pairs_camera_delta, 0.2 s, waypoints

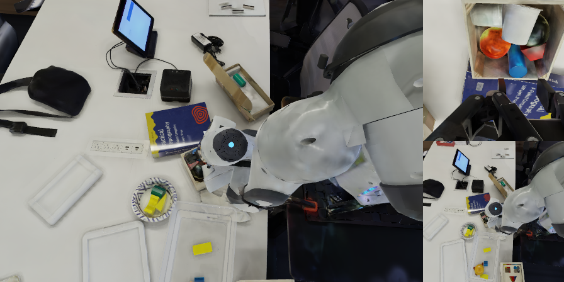R -28 37 890, -20 9 98, -89 40 -22, 42. Camera 933, 2 -48 -88

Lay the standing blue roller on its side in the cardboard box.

position x=-8 y=+5 z=+4 rotation rx=-0.6 ry=-0.7 rz=-0.1 grip=+1
